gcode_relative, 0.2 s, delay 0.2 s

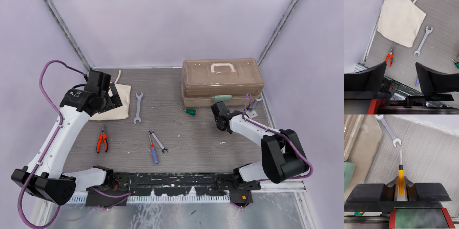R 279 -324 61, 40 -68 -62, -90 -42 -12, 17. L 282 294 248, 59 31 -75, 42 -91 -5, 90. Camera -112 -5 864, 49 1 -87, 0 -100 -1

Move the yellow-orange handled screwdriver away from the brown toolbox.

T1 G91 G1 X-2.2 Y-11.2 Z-15.6 A-0.1 B0.8 C0.0 S0.0
